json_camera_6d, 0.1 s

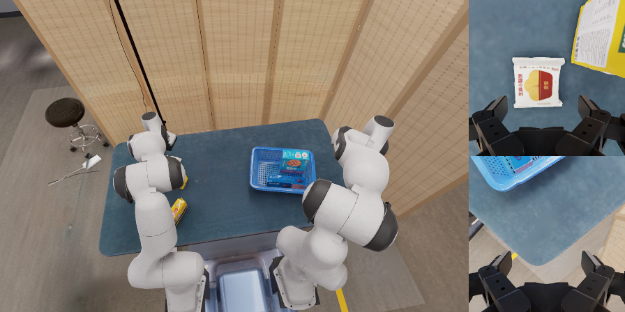R 546 58 1137, 4 56 83, 57 -69 44, 85. L -387 0 1394, 3 57 82, -24 80 -55, 85. Camera 1261, -2 -55 -84
{"right": {"position": [0.546, 0.058, 1.137], "rotation": [-0.818, -0.458, 0.349, 0.574, -0.690, 0.440], "gripper": 0.085}, "left": {"position": [-0.387, 0.000, 1.394], "rotation": [0.970, 0.184, -0.160, -0.242, 0.800, -0.548], "gripper": 0.085}}

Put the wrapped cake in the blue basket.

{"right": {"position": [0.558, 0.064, 1.125], "rotation": [-0.798, -0.492, 0.349, 0.603, -0.677, 0.422], "gripper": 0.085}, "left": {"position": [-0.388, 0.001, 1.413], "rotation": [0.974, 0.172, -0.148, -0.225, 0.819, -0.528], "gripper": 0.085}}
